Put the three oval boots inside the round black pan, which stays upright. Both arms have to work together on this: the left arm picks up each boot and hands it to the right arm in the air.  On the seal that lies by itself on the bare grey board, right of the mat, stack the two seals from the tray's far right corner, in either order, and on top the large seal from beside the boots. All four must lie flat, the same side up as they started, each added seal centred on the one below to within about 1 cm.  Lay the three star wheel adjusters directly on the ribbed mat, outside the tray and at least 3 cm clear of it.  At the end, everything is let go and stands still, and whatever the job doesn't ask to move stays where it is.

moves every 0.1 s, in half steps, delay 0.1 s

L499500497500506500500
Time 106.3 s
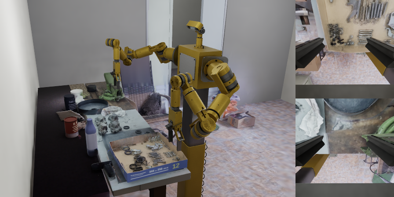C520 R439677796497600496466503594092e459626846 L540693582502600499466502594091e576645556

L497500497500512500500
R498496499 L485502488499534502500e515472476
L475502481499554502500e518462468
L472502465496560501465
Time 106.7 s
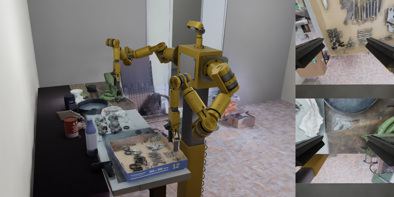C520 R439677796497600496466503594092e459626846 L537693580501600498492502600091e577642554

L468502465497568501465
L466504469499570502474
L466504469497568501493e510476484
L465504468497568501500e508476484
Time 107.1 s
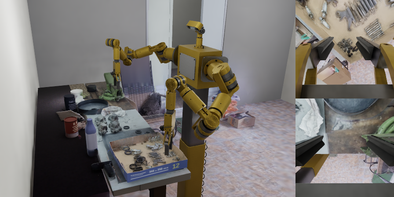C520 R439677796497600496466503594092e459626846 L529695573498600497546504589054e578638551

L463502466497570503500
L465502466497568503500
L467502467499568502500
L468510470500550500500
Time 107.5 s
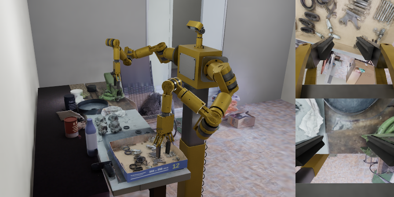C520 R439677796497600496466503594092e459626846 L521696566494600497586506551054e579635549

L470516472500534500500
L478518484500518500500
L488518492
L494510498
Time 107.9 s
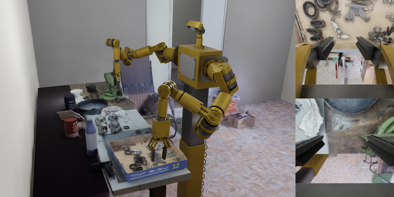C520 R439677796497600496466503594092e459626846 L515699561494600497592507538054e579634549

hold
hold
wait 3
L500508500
L498516499
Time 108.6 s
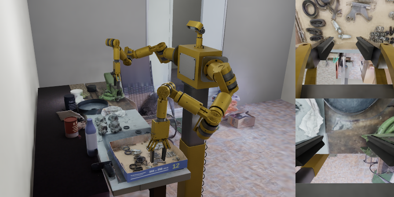C520 R439677796497600496466503594092e459626846 L515700561494600497593507537054e580635549

L497536501
L497552501
L502554501
L503550499
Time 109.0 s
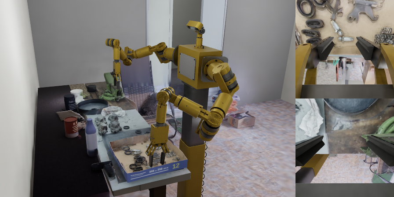C520 R439677796497600496466503594092e459626846 L514709561493600497592507537054e581637550

L502536501
L502522501
L500510500
hold
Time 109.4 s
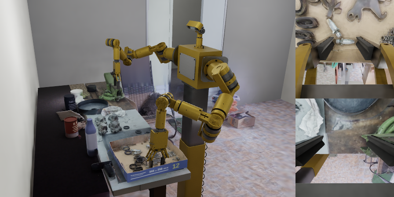C520 R439677796497600496466503594092e459626846 L514714561494600497592507537054e582639550

L502500501500500500495
L500500500500500500495
L500500500500500500495
L500500500500500500492
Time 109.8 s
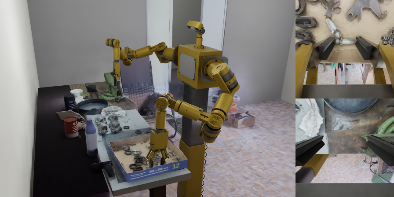C520 R439677796497600496466503594092e459626846 L514714561494600497592507537051e582639550

L500500500500500500495
L500500500500500500492
L500500500499500502492
L500498500499500502495
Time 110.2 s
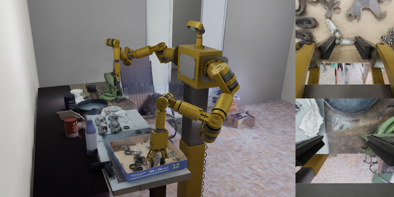C520 R439677796497600496466503594092e459626846 L514714561494600497593507537045e582639550

L500500500500498500492
L500500500500498500492
L502498501500500500495
L500500500500500500492
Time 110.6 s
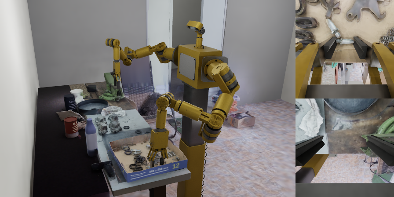C520 R439677796497600496466503594092e459626846 L514714561493600497592507537040e583639550

L500500500500500500495
L500486500500500500495
L502474501500500500506
L501438503
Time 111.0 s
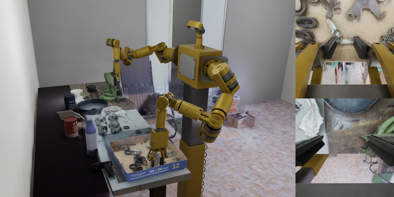C520 R439677796497600496466503594092e459626846 L514712561494600497592507537040e581638550

L501410504
L481422529
L471444551
L456470588501500503500
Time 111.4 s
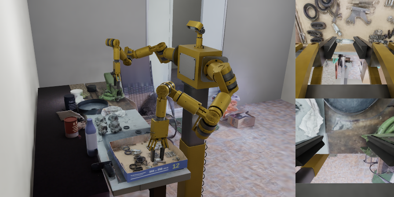C520 R439677796497600496466503594092e459626846 L513697566494600497592507539040e574634553

L440490615503498503500
L437498628506494502500
L435498634509488503500
L435496634511486504500
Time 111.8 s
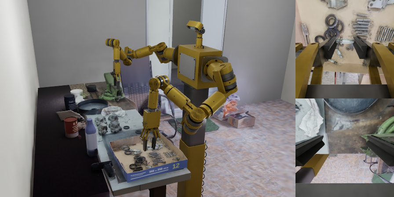C520 R439677796497600496466503594092e459626846 L501696591492600500589507546040e559635564

L438496633511486504500
L440498633511486504500
L440498633509484503500
L440498633509484503500
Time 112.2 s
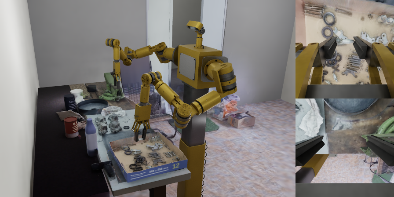C520 R439677796497600496466503594092e459626846 L488696618489599507581505558040e547634580

L440496633511484504500
L442496634511484504500
L442498634511484504500
L444506627509486503500
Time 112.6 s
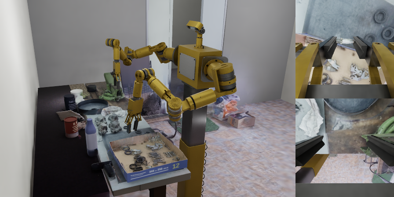C520 R439677796497600496466503594092e459626846 L474695646485598513572502569040e538632598

L448512622508488503500
L463536593506492502500
L478556562
L494566530
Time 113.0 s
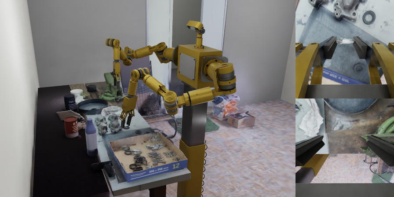C520 R439677796497600496466503594092e459626846 L465702665481597516567501574040e535631612

L501566509
L504550501
L504534499
L502518501
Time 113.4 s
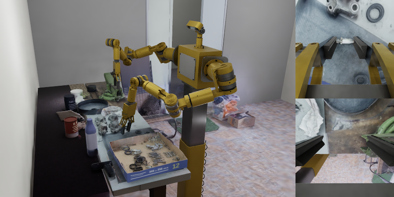C520 R439677796497600496466503594092e459626846 L465713667482597516568500574040e537636615

L503506499
L502502501501500498517
L500502500500500500517
L499500497500498500512
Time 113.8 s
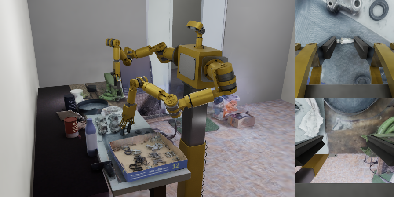C520 R439677796497600496466503594092e459626846 L465714666482597516568500574054e537636615

hold
hold
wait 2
L503488499
L505474498
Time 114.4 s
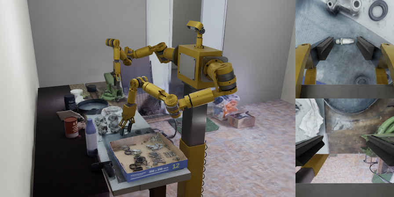C520 R439677796497600496466503594092e459626846 L465713666482597516567500574055e537635614

L510442491
L515416482
L517428459
L521448440
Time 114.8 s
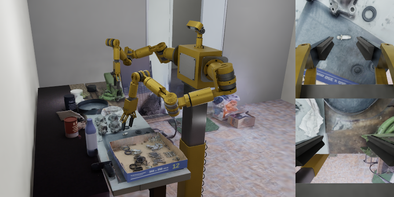C520 R439677796497600496466503594092e459626846 L468699662482597516568500574055e537633608

L536476405498498499495
L545494380498498499495
L549500369497494497492
L550500365496490494492
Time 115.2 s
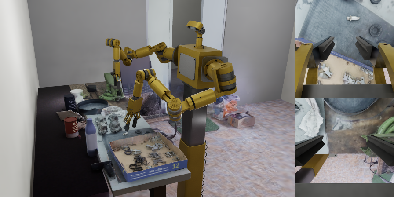C520 R439677796497600496466503594092e459626846 L478696640483597515566500575049e541635592

L549500362496490494492
L551502363494490494492
L552502361494490494492
L552500366496490494492
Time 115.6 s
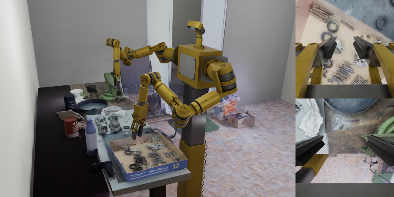C520 R439677796497600496466503594092e459626846 L489696612487599510562500579037e551637575

L553500364494490492492
L553500364494490492493
L552498366496490494500
L555500364496490494500
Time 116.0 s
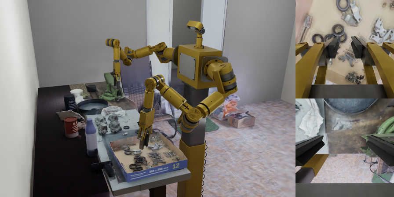C520 R439677796497600496466503594092e459626846 L500696584492599506557500582028e562636562

L547502385495492496500
L538502405496494499500
L523510442
L511520474
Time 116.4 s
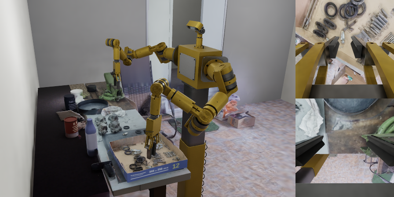C520 R439677796497600496466503594092e459626846 L508696564494600503554501584028e571635554

L505518491
L503512497
L500506500
hold
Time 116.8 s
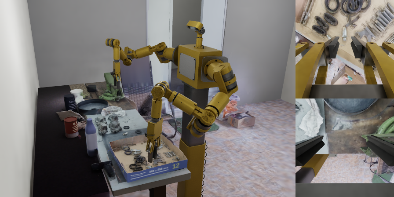C520 R439677796497600496466503594092e459626846 L508699564494600503554501584028e573635553

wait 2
L500508500
L498516499
L498536499501498498500
L497552501
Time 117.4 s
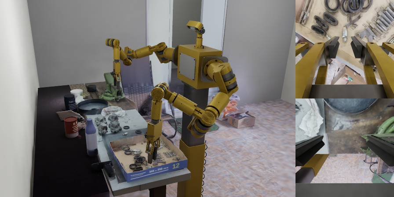C520 R439677796497600496466503594092e459626846 L508703563494600503553501585028e574637553

L501552503
L501548503
L502534501
L504520501
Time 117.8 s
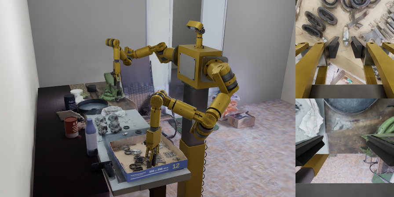C520 R439677796497600496466503594092e459626846 L507712564494600503553500585028e575640554

L502508501
hold
L500500500500500500495
L499500502500500500495
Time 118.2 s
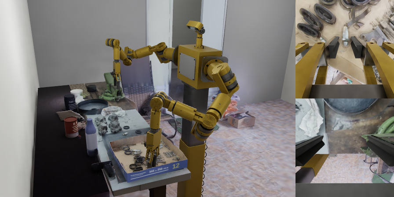C520 R439677796497600496466503594092e459626846 L508713564494600503553500585027e576641554

L500500500500500500492
L500500500500500500492
L500500500500500500492
L500500500500500500492
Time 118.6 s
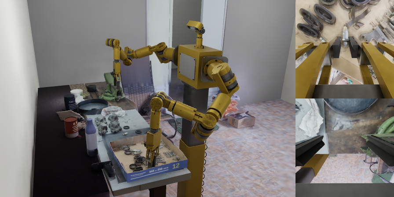C520 R439677796497600496466503594092e459626846 L508713564494600503553500585016e576641554

L500500500500500500493
L500500500500500500494
L500500500500500500495
L499500502500500500495
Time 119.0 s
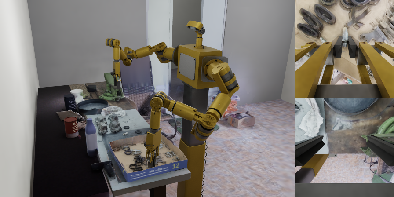C520 R439677796497600496466503594092e459626846 L508713564494600503553500585012e575640554

L500488500500500500495
L501474498500500500506
L501440498
L502412501
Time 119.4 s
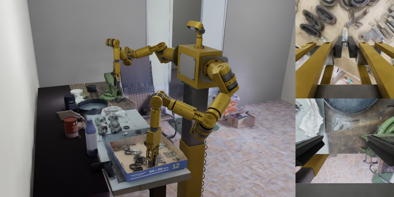C520 R439677796497600496466503594092e459626846 L508708564495600503553500585012e573639554

L488422523
L476444549
L463472591501498503500
L453490619501496503500
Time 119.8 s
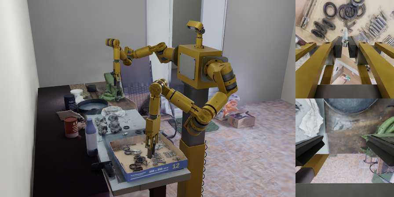C520 R439677796497600496466503594092e459626846 L505696573494600503550500586012e566635558

L453498632501490503500
L449498637501482504500
L450498639501480504500
L452498640501478503500
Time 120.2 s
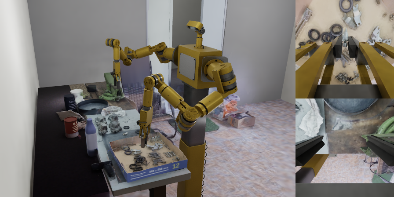C520 R439677796497600496466503594092e459626846 L494695602491600503537500593012e553636573

L452498640501476503500
L451496644502476505500
L452496640502476505500
L455496639501476503500
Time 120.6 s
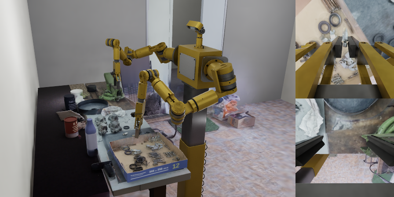C520 R439677796497600496466503594092e459626846 L484695629488599502517500599012e541635593

L455502637501478503500
L457508633501480504500
L469534606499488502500
L481554576
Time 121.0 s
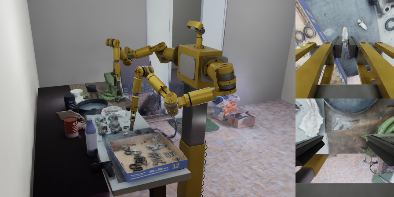C520 R439677796497600496466503594092e459626846 L474698655485599501502500600012e536632613

L493564538
L500568511
L503552503
L504536499
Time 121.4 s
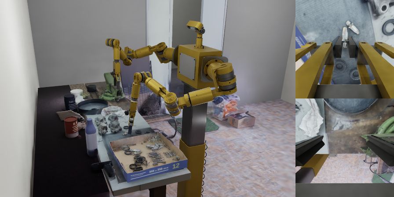C520 R439677796497600496466503594092e459626846 L474711660486599500502500600012e536635619

L503518499e501502490
L503506499e498494489
L499502496500498500514
L499500497500498500512
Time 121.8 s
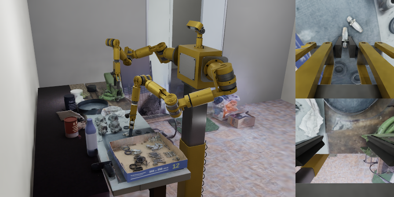C520 R439677796497600496466503594092e459626846 L474714660486599500501500600015e537636618

L500500500500500500509
hold
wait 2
L502486501
L504474499
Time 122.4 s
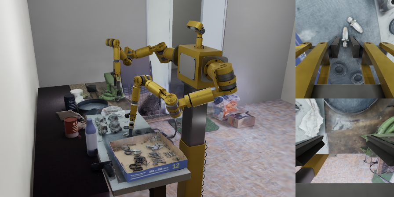C520 R439677796497600496466503594092e459626846 L474713660486599500501500600023e536635618

L506440500
L509412499
L505424487
L504448476
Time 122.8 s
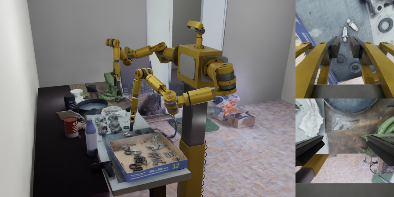C520 R439677796497600496466503594092e459626846 L476698659486599500501500600023e535631615

L508476435499504502500
L510494400500506500500
L514502371498524499535
L517504357494542498535
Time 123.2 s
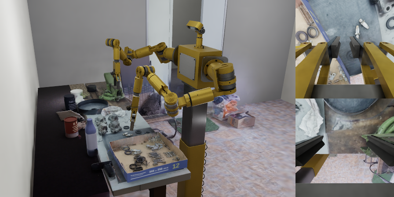C520 R439677796497600496466503594092e459626846 L478695641485599501513501599034e537631601

L518504349492550497524
L516504349492556497507
L518504347491556495500
L519502352491558495500
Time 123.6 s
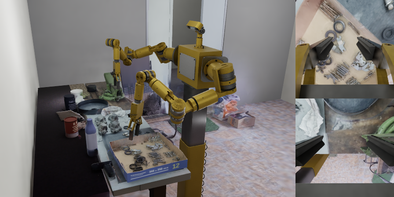C520 R439677796497600496466503594092e459626846 L483696611490599500556506583057e545630581

L517500351492556497500
L520500350492556497500
L521500352492556497500
L521500352492554497500
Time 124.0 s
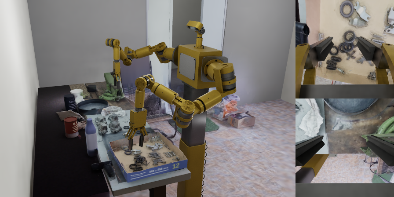C520 R439677796497600496466503594092e459626846 L487697581492600499588507546057e553627566

L518502366494538498500
L517502381497522497500
L510508423498510499500
L504516459
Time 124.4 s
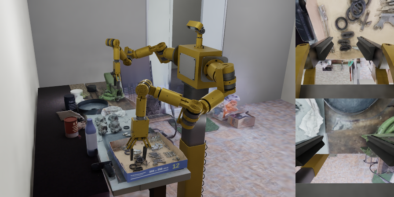C520 R439677796497600496466503594092e459626846 L489697557493600498596507527057e559624559

L504518482
L501516496
L500510500
hold
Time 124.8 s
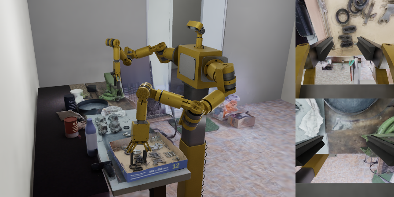C520 R439677796497600496466503594092e459626846 L490700556493600498596507526057e561624558

hold
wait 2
L500506500500498500500
L499514497500494500500
L499532497501490498500
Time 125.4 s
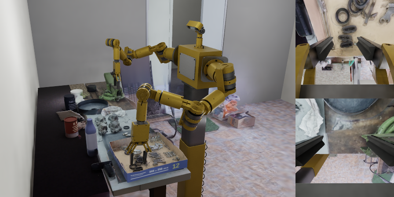C520 R439677796497600496466503594092e459626846 L489701555493600498596508528057e561625558

L499546497501490498500
L499546497
L500542500
L502528501
